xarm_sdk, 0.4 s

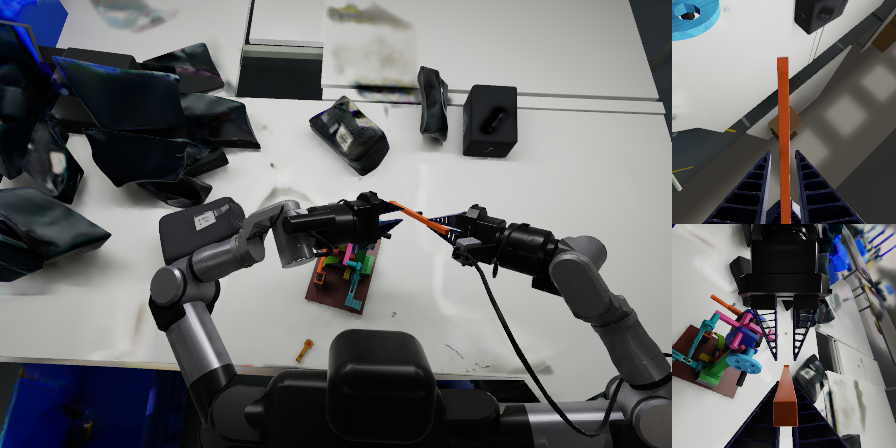R 399 -158 476, 38 80 -46, 76 1 64, 11. L 439 -96 428, 39 -79 -47, 77 0 64, 25. Camera 55 48 1298, 38 0 -93, 4 -100 2
right.set_servo_cartesian([399.2, -157.8, 476.0, 125.7, -37.4, 130.9])
right.set_gripper_position(91)
left.set_servo_cartesian([438.7, -96.0, 427.7, 126.3, 37.4, 50.5])
left.set_gripper_position(208)

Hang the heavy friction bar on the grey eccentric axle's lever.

right.set_servo_cartesian([399.5, -157.9, 476.3, 125.7, -37.4, 130.9])
right.set_gripper_position(0)
left.set_servo_cartesian([447.0, -111.3, 419.0, 126.2, 37.5, 50.6])
left.set_gripper_position(213)
